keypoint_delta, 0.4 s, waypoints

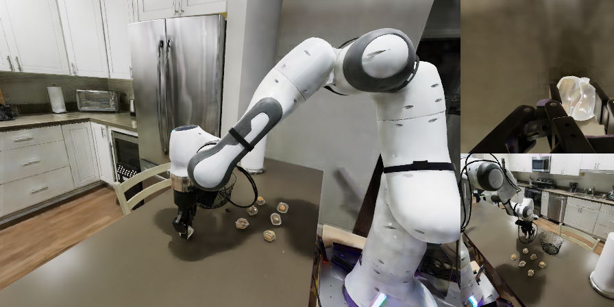R -113 461 513, 0 100 0, -21 0 -98, 32. Camera 483, 2 33 94, 100 -7 0

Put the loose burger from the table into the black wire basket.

R500444500501501504499500495
